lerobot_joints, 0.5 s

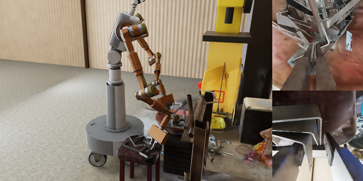R joints 129 -68 -126 -51 38 87 -9, 303 -498 437, -49 -28 -82, 57 -82 -6, 22. L joints 24 99 15 -55 -19 41 -69, 491 -76 522, 30 -34 -89, -76 -65 -1, 0. Base. Head 0 60. Camera 187 -2071 1456, 0 94 -34, 100 0 0
{"right_j1.pos": 128.5, "right_j2.pos": -68.0, "right_j3.pos": -126.2, "right_j4.pos": -51.5, "right_j5.pos": 37.6, "right_j6.pos": 87.2, "right_j7.pos": -9.2, "right_grip.pos": 26, "left_j1.pos": 23.7, "left_j2.pos": 98.9, "left_j3.pos": 15.0, "left_j4.pos": -54.6, "left_j5.pos": -19.0, "left_j6.pos": 40.9, "left_j7.pos": -68.6, "left_grip.pos": 0, "forward.pos": 0.0, "left.pos": 0.0, "turn_left.pos": 0.0, "pan.pos": 0.0, "tilt.pos": 60.0}

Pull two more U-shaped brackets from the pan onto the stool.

{"right_j1.pos": 127.9, "right_j2.pos": -66.4, "right_j3.pos": -124.9, "right_j4.pos": -59.6, "right_j5.pos": 37.8, "right_j6.pos": 91.7, "right_j7.pos": -5.6, "right_grip.pos": 27, "left_j1.pos": 22.9, "left_j2.pos": 97.6, "left_j3.pos": 14.3, "left_j4.pos": -59.2, "left_j5.pos": -19.3, "left_j6.pos": 44.1, "left_j7.pos": -68.6, "left_grip.pos": 0, "forward.pos": 0.0, "left.pos": 0.0, "turn_left.pos": 0.0, "pan.pos": 0.0, "tilt.pos": 59.9}
